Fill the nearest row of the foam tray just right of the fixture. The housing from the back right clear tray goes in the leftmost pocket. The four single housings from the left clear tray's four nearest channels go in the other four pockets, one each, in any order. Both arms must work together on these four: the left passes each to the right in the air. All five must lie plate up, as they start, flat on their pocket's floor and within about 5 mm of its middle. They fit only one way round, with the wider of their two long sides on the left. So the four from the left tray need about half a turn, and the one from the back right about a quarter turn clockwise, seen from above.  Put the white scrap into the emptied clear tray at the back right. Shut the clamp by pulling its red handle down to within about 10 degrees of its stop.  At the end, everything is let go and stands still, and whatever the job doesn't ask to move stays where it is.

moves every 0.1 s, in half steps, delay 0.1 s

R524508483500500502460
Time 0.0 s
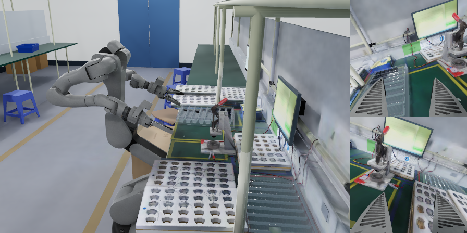C520 R494658628591540489502469405119e338619671 L510653757593536490479527406119e376592825

R549514468502502504460
R562512461502502504460
R564510459502502504460
R566510459502502502460
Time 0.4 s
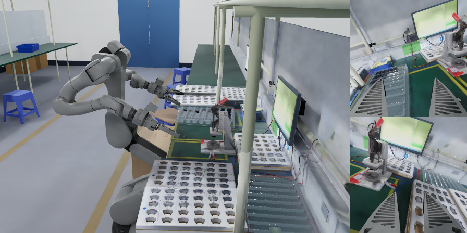C520 R502662622589544489503471404053e349633666 L510653757593536490479527406119e376592825

R564508461502502502460
R562510461502502504475
R564510457500504504500
R564510457500504504500
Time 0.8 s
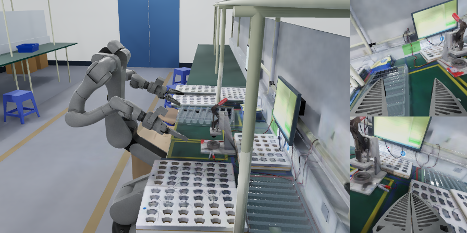C520 R514665614588547489502473404000e366648657 L510653757593536490479527406119e376592825

R562510459502502504500
R564510457502502504500
R562510461502502504500
R562512461505504508500
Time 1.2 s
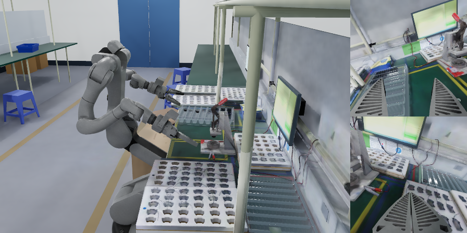C520 R526669606586550488501475403000e384655648 L510653757593536490479527406119e376592825

R562512459507504511500
R564508461507504511500
R564508463507506513500
R565512465510506517500e618486453
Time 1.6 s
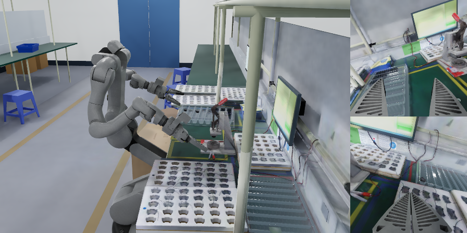C520 R537673598581558488500479402000e403657638 L510653757593536490479527406119e376592825

R562508461510506517500
R564504459510508515500
R567506466512508517500
R567508472514506517500
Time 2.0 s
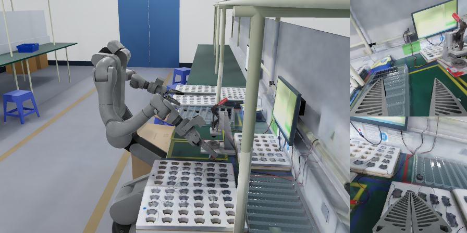C520 R548677589571569488497485401000e427653634 L510653757593536490479527406119e376592825

R570506474514506517500
R566506463512508517500
R567506468512506517500
R565508465510506515500
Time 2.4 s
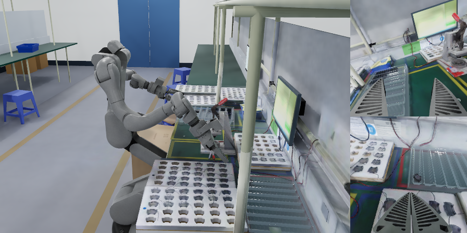C520 R561681583561579491494494400000e450641633 L510653757593536490479527406119e376592825

R562508463507506513500
R559508469507504511500
R540500483507502507500
R533502492
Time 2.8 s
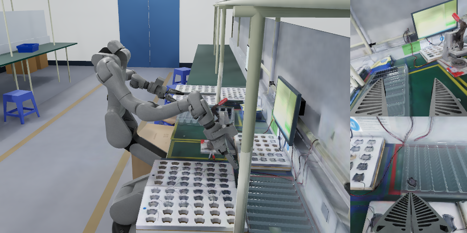C520 R571684576552585493490499401000e466626631 L510653757593536490479527406119e376592825

R531512491
R528514495502500502500
R524510495e527458507
R522504496
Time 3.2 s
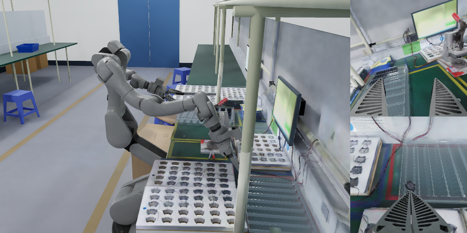C520 R575687573550586494489500401000e472618631 L510653757593536490479527406119e376592825

R518504500
R514504498
R514504500
R512504501
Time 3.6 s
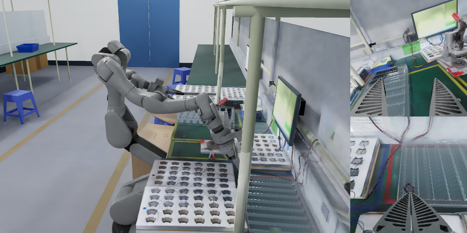C520 R578689572550586494489500401000e475613631 L510653757593536490479527406119e376592825

R512502499500500500500e514470500
R512502499e516466500
R515498506
R508498503
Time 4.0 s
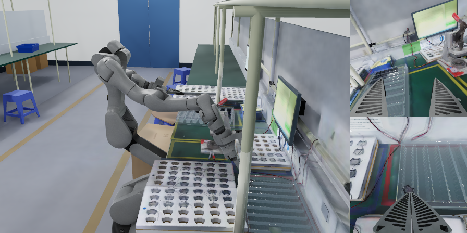C520 R579690572550587494489500401000e477609631 L510653757593536490479527406119e376592825

hold
hold
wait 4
R500504500
R500508500500500502500
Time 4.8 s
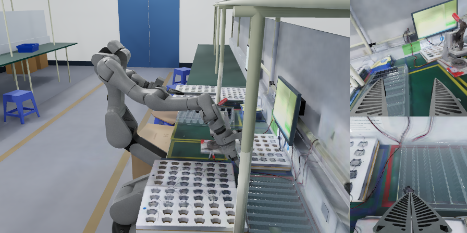C520 R580690572550586494489500401000e477607632 L510653757593536490479527406119e376592825

R500512500e506482495
R502506502
R504506504
R502510502500500502500
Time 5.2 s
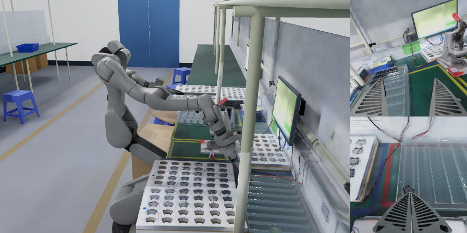C520 R580692572549587494489500401000e478606631 L510653757593536490479527406119e376592825

R500510502
R502504504
R502508502
R502510502
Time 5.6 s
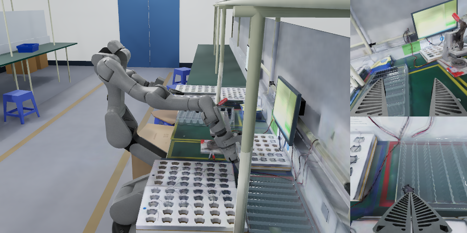C520 R580694571548587494489499401000e479604631 L510653757593536490479527406119e376592825

R502510502502500502500e505480489
R502506502e505480489
R502502498
R502506500
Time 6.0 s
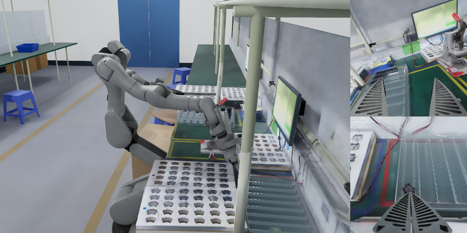C520 R580696572547588495489500401000e479601629 L510653757593536490479527406119e376592825

R502506502
R502504502
R502504502
R502504502
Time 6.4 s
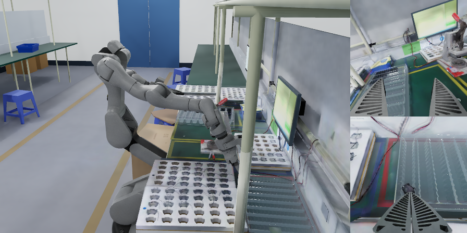C520 R580697571547588494489500401000e479600629 L510653757593536490479527406119e376592825

R502504502
R502504502
R502506502
R502502502
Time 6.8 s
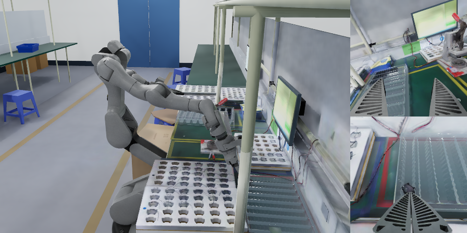C520 R580698571547588494489500401000e479600628 L510653757593536490479527406119e376592825

Re496512504
Re496514504
R489508491
R494506499
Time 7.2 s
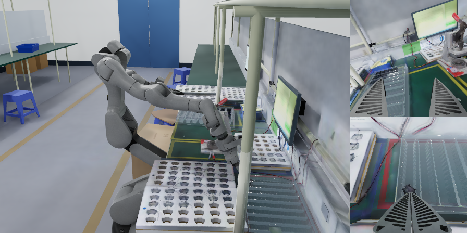C520 R581698572548588495489500401000e479600628 L510653757593536490479527406119e376592825

Re501506508
hold
R496502498
hold
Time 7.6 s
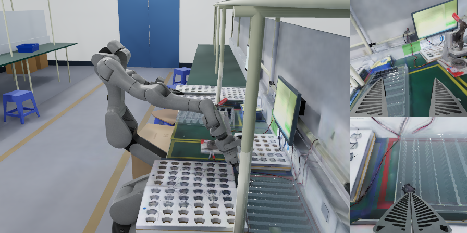C520 R581698571548588495489500401000e479600627 L510653757593536490479527406119e376592825

R498502504
hold
hold
hold
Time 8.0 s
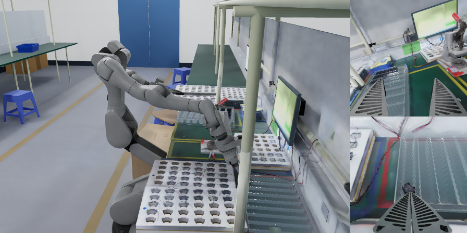C520 R581698572548588495489500401000e479602628 L510653757593536490479527406119e376592825

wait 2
R506500499500500496500e492524505
R512500499499500492500e489536507
R507504493499500494500
R508506499499500494500
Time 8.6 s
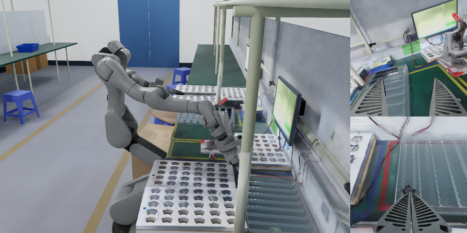C520 R582698572551586495489501401000e478605628 L510653757593536490479527406119e376592825

R508504499
R508506499
R510504501500500496500
R500500500500500500500
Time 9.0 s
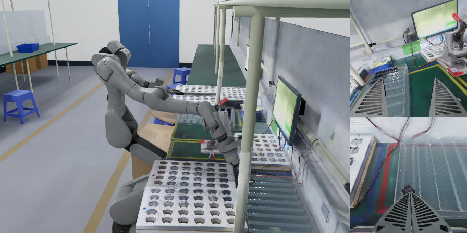C520 R584698571553585494489500401000e477606628 L510653757593536490479527406119e376592825

R500500500500500500500
hold
hold
hold
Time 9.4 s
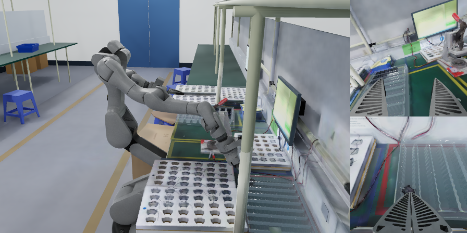C520 R584698571553584494489500401000e477606628 L510653757593536490479527406119e376592825

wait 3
R498500502
R497502506500500504500
R495504509e506488501
R501498506
R501500508
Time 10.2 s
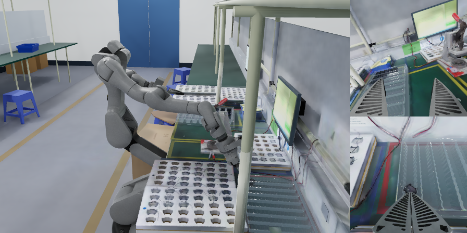C520 R584698572552585494489500401000e478605629 L510653757593536490479527406119e376592825

R499504508
R501504506
R502504504
R506500499
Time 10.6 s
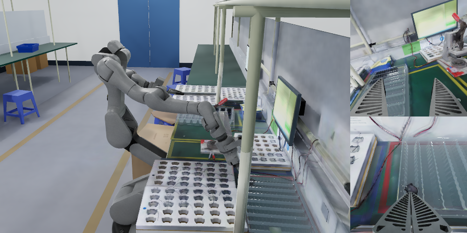C520 R584699573552585494488500401000e477606629 L510653757593536490479527406119e376592825

R508496495500500496500
R507496493e496512498
R506500495500498496500
R502500486
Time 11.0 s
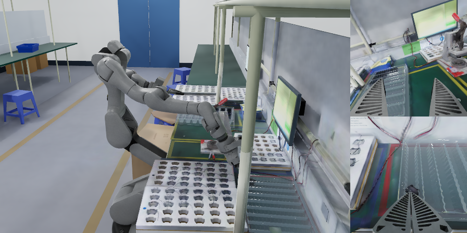C520 R585698573553584494489501401000e477606629 L510653757593536490479527406119e376592825

R505500491500500496500
R503498494
hold
hold
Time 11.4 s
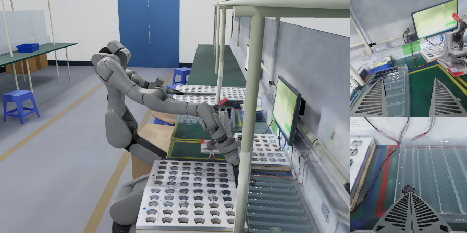C520 R586698571555583494489500401000e477607628 L510653757593536490479527406119e376592825

hold
R504502500
R506500497500500498500
R500500500
R500500500
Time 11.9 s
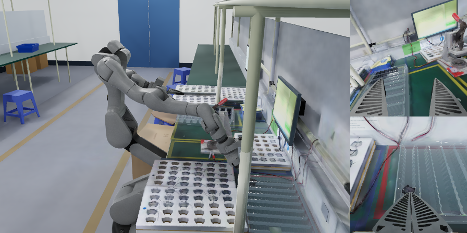C520 R586698571556583494488500401000e477607628 L510653757593536490479527406119e376592825

hold
hold
hold
hold
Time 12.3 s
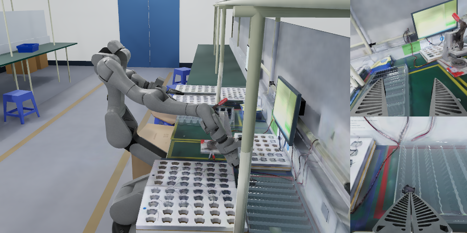C520 R586698571556583494488500401000e477608628 L510653757593536490479527406119e376592825

R498498504500500502500
R497498510
R500498514500498504500
R500504516e505492506
R505496506
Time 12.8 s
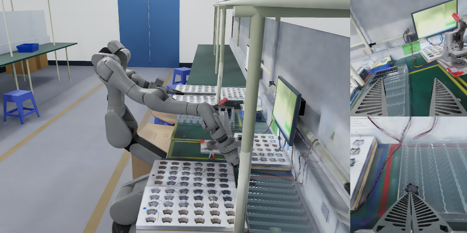C520 R586699573554584495489501401000e477607628 L510653757593536490479527406119e376592825

R506496501
R506498499
R508494497
R508492495500500496500
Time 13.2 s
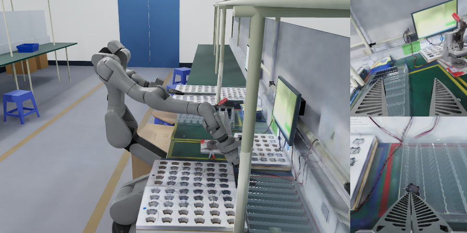C520 R586699574553584495489500401000e478605628 L510653757593536490479527406119e376592825

R507494491
R503502494
R505498491500500496500
R505496489e492520501
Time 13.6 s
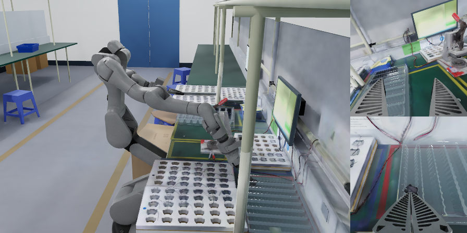C520 R587698572555583494489500401000e477605628 L510653757593536490479527406119e376592825

R501502494500500496500
R492504483
R494506497e503498506
R496504500e505492506
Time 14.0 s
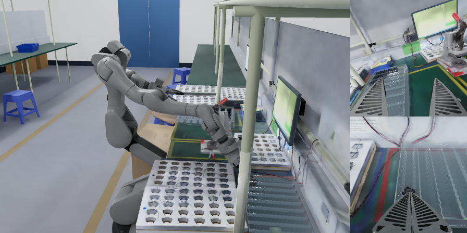C520 R587698570557582494489500401000e476608627 L510653757593536490479527406119e376592825

R505500511
R502500504
hold
hold
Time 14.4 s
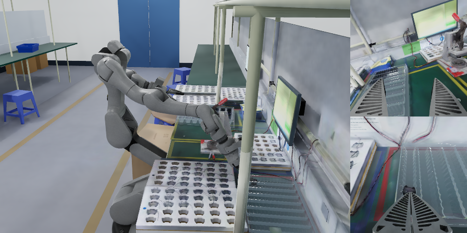C520 R587698571557582494489501401000e477607628 L510653757593536490479527406119e376592825

hold
hold
hold
hold
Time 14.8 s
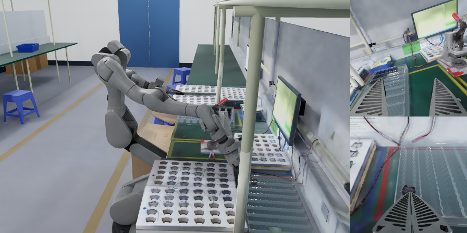C520 R587698571557582494489500401000e477607628 L510653757593536490479527406119e376592825

hold
R492498505500500504500
R483500510501500508500
R477500511501500510500
R475500507501500512500
R476498503503500510500
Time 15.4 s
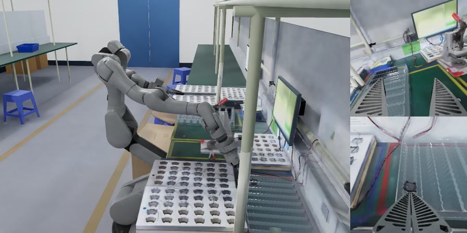C520 R584699572552585494489500401000e477606628 L510653757593536490479527406119e376592825

R478498500503500510500
R482500498501500510500
R488496497501502508500
R502490496498500502500e506482497
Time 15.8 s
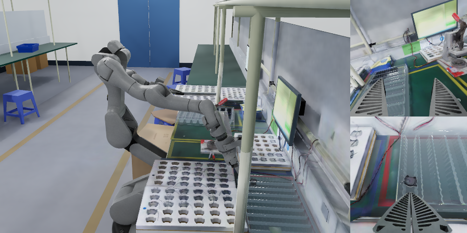C520 R580699573546589496489501401000e479601627 L510653757593536490479527406119e376592825

R514486496500500496500e500498500
R509490491
R510492499500500496500
R512490501499500494500e495524509
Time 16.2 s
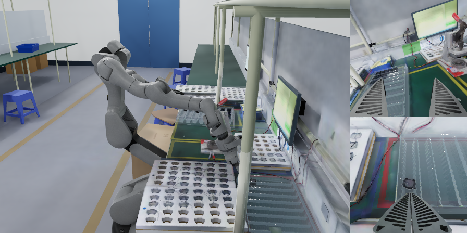C520 R582697572548588495489500401000e480597626 L510653757593536490479527406119e376592825

R504502500
R509504513502498498500
R511494505e494520503
R504498502e494524503
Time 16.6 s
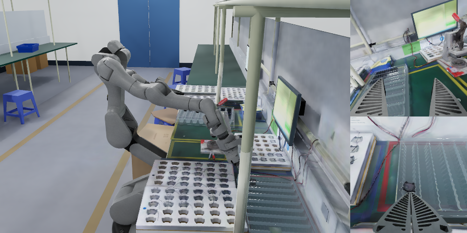C520 R584696573550586495490500401000e479599627 L510653757593536490479527406119e376592825

R484508486
R494504497
R496504502
hold
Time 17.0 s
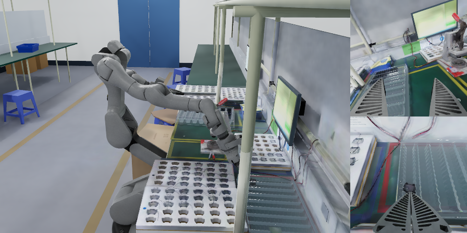C520 R583696572550587495489500401000e479601626 L510653757593536490479527406119e376592825

hold
hold
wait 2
R518500498499500492500e492522503
R534498496498500484500e490530503
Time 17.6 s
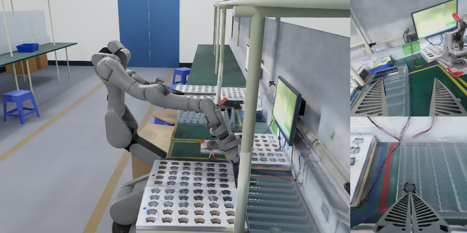C520 R584696572551586495489501401000e478601626 L510653757593536490479527406119e376592825

R519502492497500490500
R521506506499498490500
R526502499498500486500
R524506497498500486500
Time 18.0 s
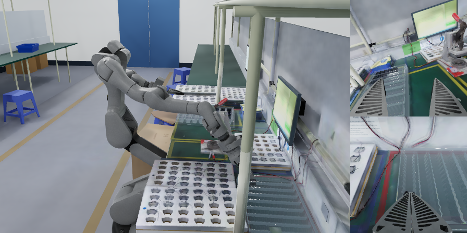C520 R590695571558581494489500401000e477606627 L510653757593536490479527406119e376592825

R514508500499500492500
R510506501499500494500
R512502501499500492500
R512504499499500492500
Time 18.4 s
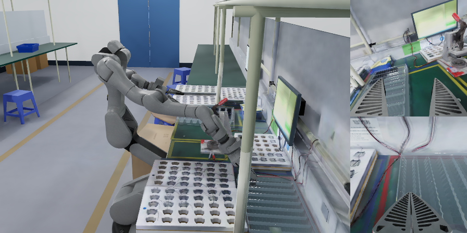C520 R593695570563577493489500401000e476610628 L510653757593536490479527406119e376592825

R510506499499500494500
R510504499499500494500
R510504501499500494500
R510504501499500492500
